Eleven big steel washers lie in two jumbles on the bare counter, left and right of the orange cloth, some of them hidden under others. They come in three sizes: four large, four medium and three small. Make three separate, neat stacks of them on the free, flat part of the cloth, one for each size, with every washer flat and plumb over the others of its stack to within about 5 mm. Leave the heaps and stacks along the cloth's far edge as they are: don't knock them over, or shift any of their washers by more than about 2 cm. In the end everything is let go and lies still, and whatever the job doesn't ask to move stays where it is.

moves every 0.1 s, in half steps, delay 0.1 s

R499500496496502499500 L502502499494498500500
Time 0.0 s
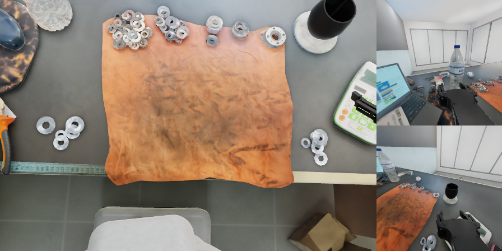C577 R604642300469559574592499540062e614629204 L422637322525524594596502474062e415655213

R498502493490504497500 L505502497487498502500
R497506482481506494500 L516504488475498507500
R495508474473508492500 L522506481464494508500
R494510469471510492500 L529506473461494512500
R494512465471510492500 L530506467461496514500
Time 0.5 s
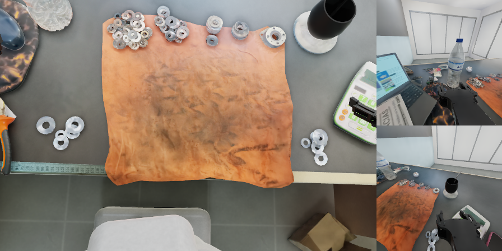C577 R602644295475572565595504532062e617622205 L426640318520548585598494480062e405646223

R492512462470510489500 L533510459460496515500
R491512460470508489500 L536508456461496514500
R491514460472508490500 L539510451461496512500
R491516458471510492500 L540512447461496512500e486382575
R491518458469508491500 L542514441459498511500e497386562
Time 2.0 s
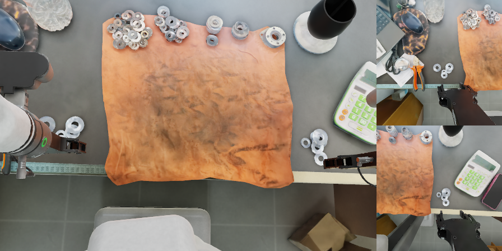C577 R596658264500600501600500502062e621590220 L458659270500600500600500501062e411597266

hold
hold
hold
hold
R493502508501484498470
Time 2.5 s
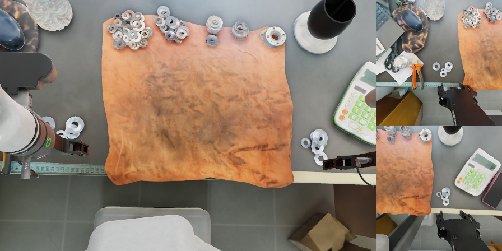C577 R595659264500600500600500502062e620590221 L459659270500600500600500502062e411595266

R487502517501468498470
R483502522500462500481
R481504522499464502500
R481506524502464501500
R483508522502464501500
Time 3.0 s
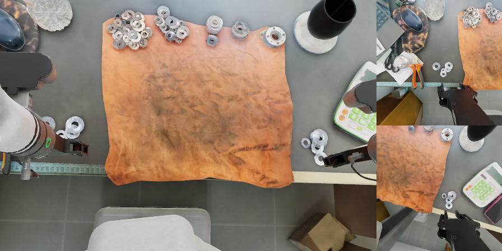C577 R592660269500600500594500534032e620591227 L459659270500600501600500502062e411595266

R484510520500464500500
R484510518500464500500e493502523
R484512520499464502500e494502519
R486512519500464500500
R486512519502464501500
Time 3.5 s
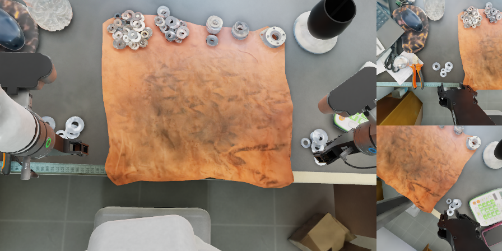C577 R588662273501600500577500564032e618593232 L459659270500600501600500502062e411595266

R485514514499464502500
R488516513499464502500
R488516513500464500500
R491518510500464500500
R491518510500464500500
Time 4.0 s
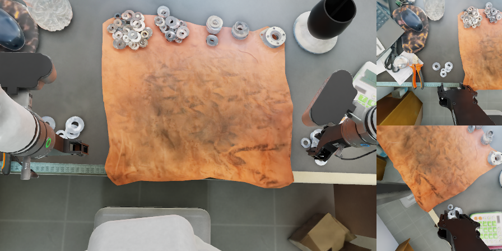C577 R586666276501600500550500587032e617597237 L459659270500600501600500502062e411595266

R491520508500466500500
R492520506499464502500
R495522503499464502500
R497524503500466500500
R499522502500482500500
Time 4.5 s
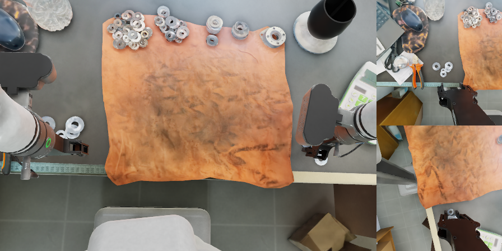C577 R584671278501600500518500598032e617600238 L459659270500600501600500502062e411595266

R498518499
R499514498
R499510498
R500506500
R500506500
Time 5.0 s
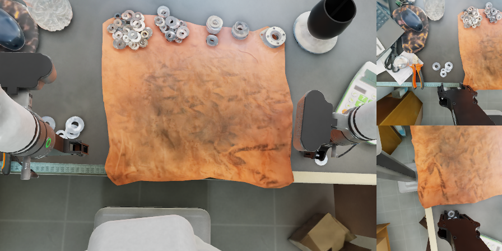C577 R584673278500600500516500599032e617602238 L459659270500600501600500502062e411595266

R500506500
R500506500
R498506499
R500506500
R500506500
R500506500
R500506500
R500506500
R500506500
R500506500
R500506500
R500506500499500502484
R500506500499500502484
R499504502500502500489
R499504502500500500494
R499504502500500500495
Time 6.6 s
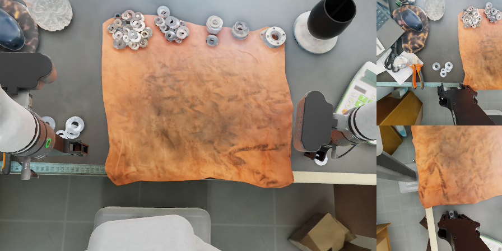C577 R584674278500600500516500599021e617602238 L459659270500600501600500502062e411595266

R499504502500500500495
R499494502500500500505
R499486502
R499464502
R501446502
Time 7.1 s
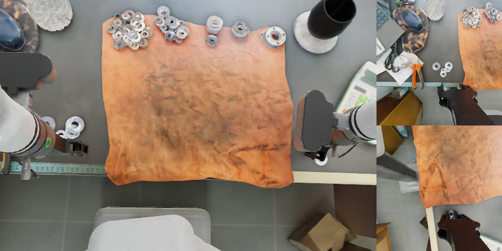C577 R584671277500600499515501599021e617601238 L459659270500600501600500502062e411595266

R503464503
R504490501
hold
hold
R481496501500508500500 L497500503500500500486
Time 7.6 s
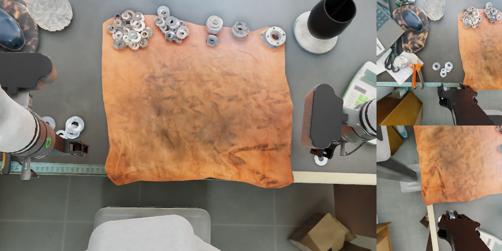C577 R584666278500600500515500599021e615597241 L459659270500600501600500502062e410594265

R462492501500514500500 L494502505500498500486
R426488505502522501500 L489504509498496499491e480480484
R400486506500532500500 L486506513500494500500e475476480
R383486510502530501500 L480502517502490499500
R378486510502532501500 L481506515500492500500
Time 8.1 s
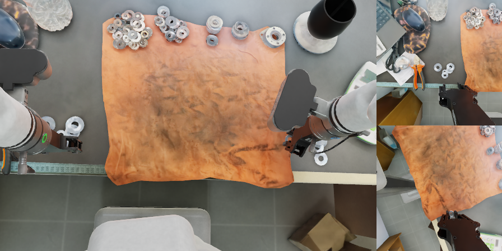C577 R566664279501600500544500590021e607596252 L456660272500600500600500504049e407592263

R375490507501532502500e418480580 L481508515500492500500
R375492507501532502500e407480575 L481508515500492500500e484492485
R374494509502534501500 L481508515500492500500e482490484
R375498507500534500500 L481508515500492500500
R374500505499534502500 L481510515500492500500
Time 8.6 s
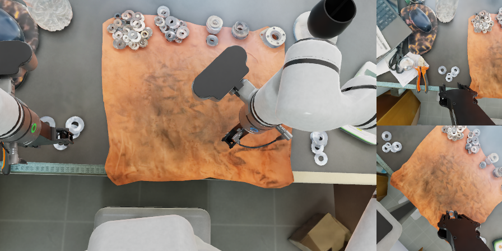C577 R535662281501600500574500568021e584592270 L452661275500600500599500510049e404591260

R376504505499536502500 L481510515500490500500
R376506504500534500500 L481512515500492500500
R378508504500534500500 L481512515500492500500
R389510501500532500500 L482512511500492500500
R402512501500528500500 L484510512500494500500
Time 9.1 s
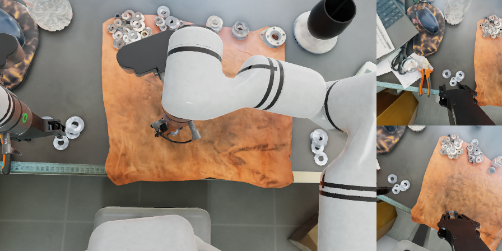C577 R505664283500600500593500537021e558591277 L448664279500600500599500517049e401593258

R432510499500518500500 L489508509
R455506497500512500500 L492504506
R479504500501506498500 L495502503
R492502500 L497502503
hold
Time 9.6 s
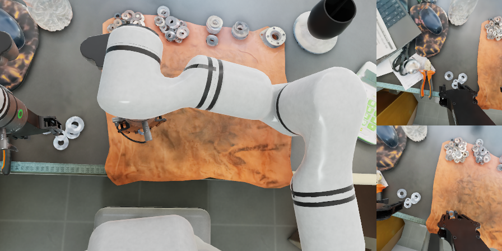C577 R494665283500600500596500527021e545591276 L446665280500600500598500518049e400594257

hold
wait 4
R496508513 L497508516
R492514527 L495516530
R493524525 L497530526
R494534515 L499540516
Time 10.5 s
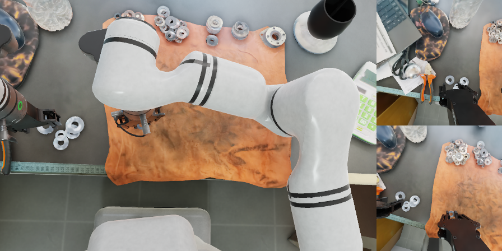C577 R494667287500600501596499528021e544592276 L445668285499600501598500518049e401596258

R496530505 L500534506
R498520499 L504522501
R498512499 L502512499
R500510500 L502508499
R500506500 L502506499
